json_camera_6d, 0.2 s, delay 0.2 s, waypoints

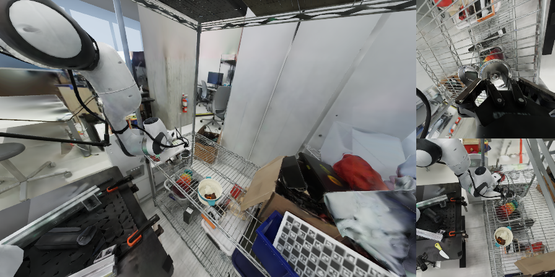R -231 141 796, 11 66 74, -81 50 -32, 40. Camera 576, 11 -86 -50
{"arm": {"position": [-0.231, 0.141, 0.796], "rotation": [0.581, 0.563, -0.588, -0.807, 0.495, -0.323], "gripper": 0.040}}

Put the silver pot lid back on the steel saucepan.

{"arm": {"position": [-0.231, 0.141, 0.796], "rotation": [0.580, 0.561, -0.590, -0.807, 0.493, -0.324], "gripper": 0.000}}
